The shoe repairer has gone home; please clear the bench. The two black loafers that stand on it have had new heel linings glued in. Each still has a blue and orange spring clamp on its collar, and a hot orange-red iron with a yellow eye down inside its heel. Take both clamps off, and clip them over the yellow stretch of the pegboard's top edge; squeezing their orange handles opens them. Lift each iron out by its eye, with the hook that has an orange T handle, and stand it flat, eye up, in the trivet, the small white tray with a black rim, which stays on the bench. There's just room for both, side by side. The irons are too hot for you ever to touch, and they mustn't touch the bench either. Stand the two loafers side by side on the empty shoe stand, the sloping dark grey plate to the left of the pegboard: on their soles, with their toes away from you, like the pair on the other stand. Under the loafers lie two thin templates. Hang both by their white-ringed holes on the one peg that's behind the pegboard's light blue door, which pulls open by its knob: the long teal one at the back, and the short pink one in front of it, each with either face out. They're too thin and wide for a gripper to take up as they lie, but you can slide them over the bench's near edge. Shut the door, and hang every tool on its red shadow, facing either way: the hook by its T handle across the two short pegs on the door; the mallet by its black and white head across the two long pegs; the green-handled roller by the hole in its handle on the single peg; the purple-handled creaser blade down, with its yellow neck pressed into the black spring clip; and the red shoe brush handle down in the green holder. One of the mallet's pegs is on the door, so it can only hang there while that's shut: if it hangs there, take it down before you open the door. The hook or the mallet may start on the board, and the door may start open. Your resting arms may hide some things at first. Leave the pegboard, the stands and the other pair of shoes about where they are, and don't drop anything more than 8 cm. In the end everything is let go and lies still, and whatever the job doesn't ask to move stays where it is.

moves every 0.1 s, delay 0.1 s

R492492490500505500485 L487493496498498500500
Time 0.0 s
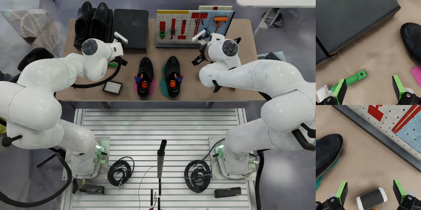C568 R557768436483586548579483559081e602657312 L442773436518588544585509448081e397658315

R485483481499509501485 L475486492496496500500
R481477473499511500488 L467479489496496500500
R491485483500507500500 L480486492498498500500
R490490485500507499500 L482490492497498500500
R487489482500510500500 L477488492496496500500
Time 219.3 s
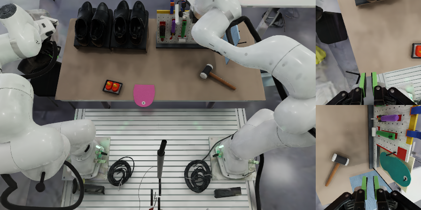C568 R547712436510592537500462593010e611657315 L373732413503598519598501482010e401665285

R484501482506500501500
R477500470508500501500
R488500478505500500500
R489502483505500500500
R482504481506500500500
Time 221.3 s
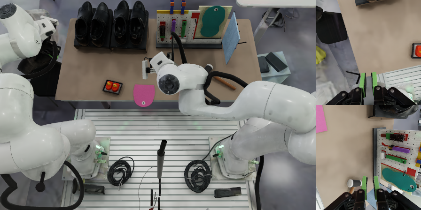C568 R513731399507570571500429571010e612659301 L373732413503598519598501482010e401665285

R486521492505500501500
R480532486506499500500
R487520493504500500500
R489516495504500501500
R485520492505500501500
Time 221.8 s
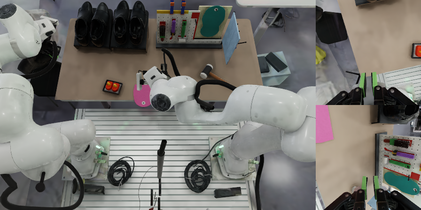C568 R506740395506565576500424565010e605658303 L373732413503598519598501482010e401665285

R479531485506499500500
R488520494504500500500
R488516495505500500500
R485520491506500500500
R480531485506500500500
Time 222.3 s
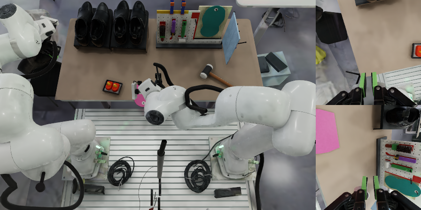C568 R498753389505557582499418557010e596657309 L373732413503598519598501482010e401665285

R487519493504500501500
R488515495504500501500
R485520491505500500500
R480531486506500500500
R486520493504500500500
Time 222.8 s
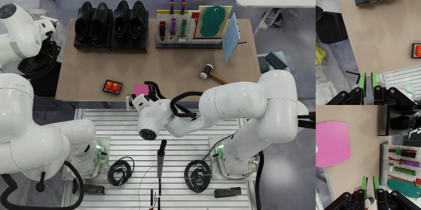C568 R490765383505551586500414551010e583659319 L373732413503598519598501482010e401665285

R488516494505500500500
R485518489506500501500
R480531484506500500500
R487521493504500500500
R487515495504500500500
